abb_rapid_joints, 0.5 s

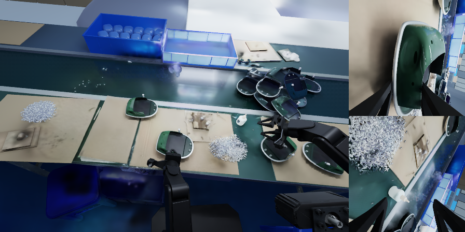R joints -31 58 37 -104 42 43 -27, 441 -253 162, 46 61 -64, 43 48 77, 64. L joints -9 6 -2 120 64 55 -20, 369 171 53, 80 -6 -60, 58 -17 80, 38. Camera 91 206 775, 57 -6 -82, -5 -100 5
T_ROB_R: MoveAbsJ [-30.7,58.0,37.0,-104.3,41.5,42.6,-26.8], vmax, fine, tool0;
T_ROB_R: g_MoveTo 64.1;
T_ROB_L: MoveAbsJ [-9.1,6.4,-2.2,119.6,64.0,55.0,-20.2], vmax, fine, tool0;
T_ROB_L: g_MoveTo 38.5;

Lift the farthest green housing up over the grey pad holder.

T_ROB_R: MoveAbsJ [-45.0,47.5,47.9,-94.4,51.9,41.7,-42.4], vmax, fine, tool0;
T_ROB_R: g_MoveTo 65.2;
T_ROB_L: MoveAbsJ [-10.3,4.0,-2.9,121.5,67.6,57.3,-17.5], vmax, fine, tool0;
T_ROB_L: g_MoveTo 60.1;
